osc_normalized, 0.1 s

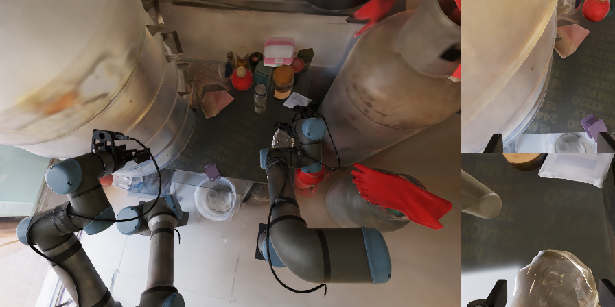R 527 -290 640, 31 23 -92, -7 -96 -26, 87. L 269 234 949, 48 -1 -88, 0 -100 1, 88. Camera 126 -215 1715, 22 15 -96, 17 -98 -11

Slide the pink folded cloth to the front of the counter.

[-0.009, -0.007, 0.031, 0.000, 0.000, 0.000, -0.99, 0.000, 0.000, 0.000, 0.000, 0.000, 0.000, -1.00]
